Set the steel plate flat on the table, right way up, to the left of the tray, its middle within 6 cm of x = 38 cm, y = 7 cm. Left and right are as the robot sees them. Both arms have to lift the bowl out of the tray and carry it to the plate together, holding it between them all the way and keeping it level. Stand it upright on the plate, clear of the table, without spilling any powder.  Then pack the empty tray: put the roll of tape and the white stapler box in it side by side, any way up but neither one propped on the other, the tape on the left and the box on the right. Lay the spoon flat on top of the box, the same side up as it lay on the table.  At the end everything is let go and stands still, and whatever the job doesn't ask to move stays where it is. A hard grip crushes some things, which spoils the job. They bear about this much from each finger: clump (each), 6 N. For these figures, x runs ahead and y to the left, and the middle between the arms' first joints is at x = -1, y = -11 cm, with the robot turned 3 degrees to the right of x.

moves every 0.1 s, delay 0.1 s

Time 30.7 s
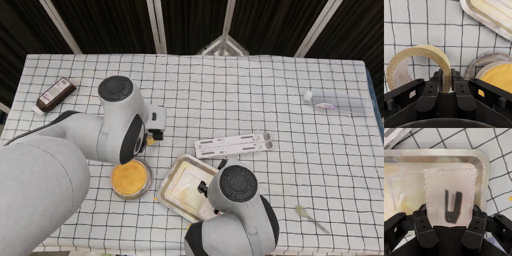C569 R527699265500600499587500451056e555550196 L468694310500600500500500400012e452556223

hold
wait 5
R499507501
R499515504500501499490
R499519504
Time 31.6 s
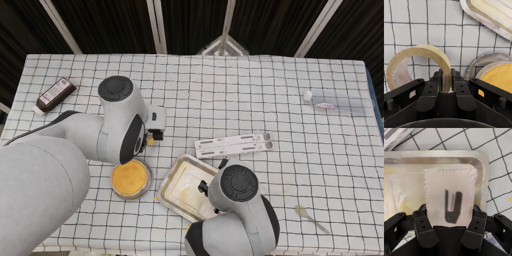C569 R527700266500600500587500451056e555550198 L468694310500600500500500400012e452556223

R498521503
R497518502
R496515502
R497512503
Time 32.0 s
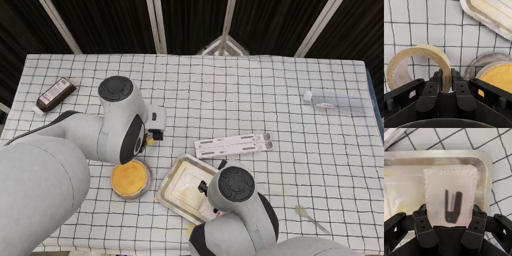C569 R527704266500600500587500450056e556551204 L468695310500600500500500400012e452556223

R498511503
R499508503500500500520
R500505502500500500520
R500504502500500500520
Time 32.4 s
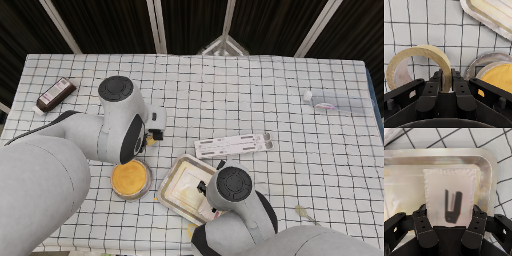C569 R526707266500600500586500450060e556552208 L468695310500600500500500400012e452556223

R500503501500500500514
R500503501
R500503500
R500502500
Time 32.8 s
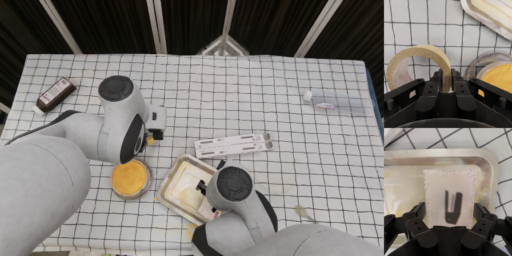C569 R526707267500600500586500449077e556553209 L468695311499600500500500400012e452556223

hold
hold
hold
hold
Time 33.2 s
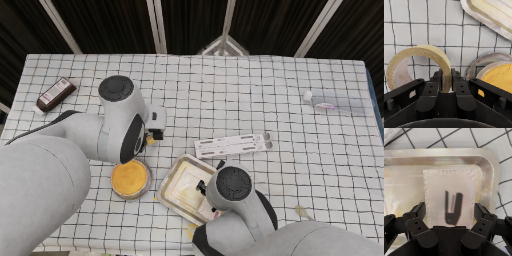C569 R526708267500600500586500450077e556553209 L468695311499600500500500400012e452556223

hold
R501486500 L508500490
R501472500 L516500481
R507453499500496500500 L531499463
R513437496499492499500 L543498447
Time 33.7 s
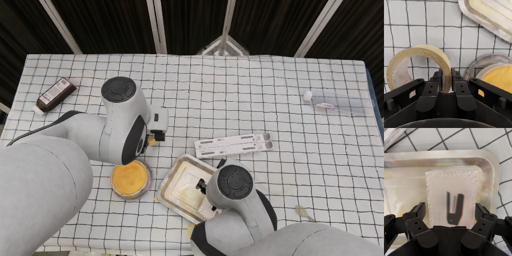C569 R526706268499600500586501448077e556552206 L470695309499600499499499400012e453556223

R535448491498479498500 L552496435
R552464485498468498500 L556493429502498498490
R567484479496461499469 L555492427503498498490
R573498475495458500469 L553492427503498498490
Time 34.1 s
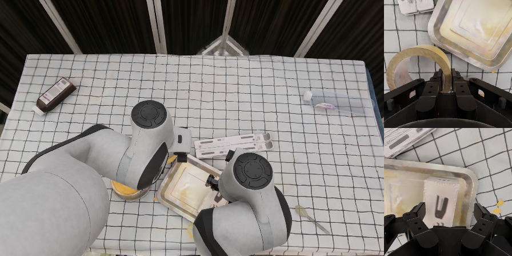C569 R539693269501600499596498470074e557549191 L488696290497600497499497400012e453554216

R575504474494456500472 L549493430503498497490
R575504476494455499481 L546495434503498497490
R574503479494454499492 L531504451503499497490
R572502480495454500500 L518512467502499498490
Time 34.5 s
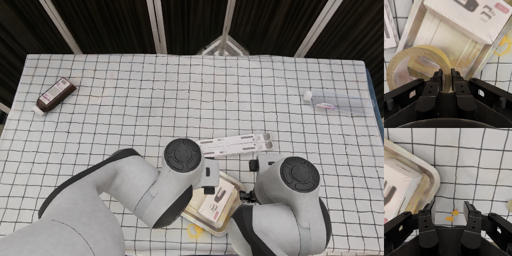C569 R559696265504600495600497507045e561549189 L502696273498600498499498400012e453552209

R571502481495454500500 L505511483502498498490
R570503482495454500500 L499508493502498498490
R567506483495456500500 L498505498502498498490
R563510485495458501500 L499503498502498498490
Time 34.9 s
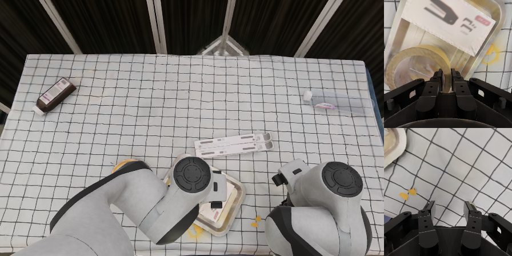C569 R585697260509599492584497554046e566549189 L505698267498600498498498400012e454552208

R543520490496468501500 L499502498501498498490
R526528494497478501500 L499502498
R509524499498487501500 L499502498
R501517501498492501500 L499501498
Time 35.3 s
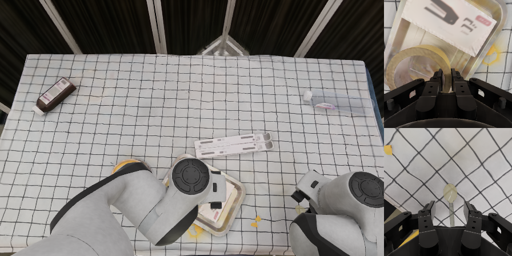C569 R597701256511599492569498572046e570549193 L505699267499600499499499400012e454552208

R500508502499495501500
R500502503500496501500
R500499503500497501500
R500499502500497501500 L501498500
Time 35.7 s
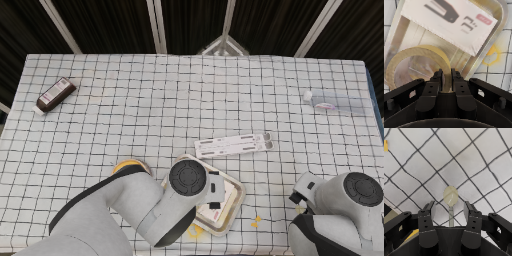C569 R597705256511599491567500574046e571550199 L505699267500600499501499400012e454552208

L501498500
L501498500
hold
hold
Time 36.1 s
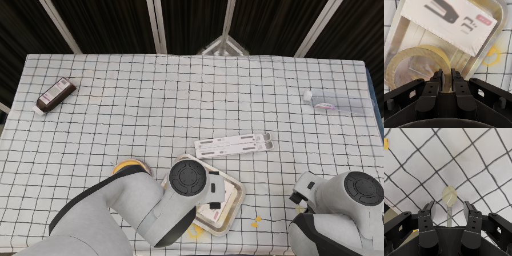C569 R597705257511599491565500576046e571550199 L505699267500600499501499400012e454552208

hold
hold
hold
hold
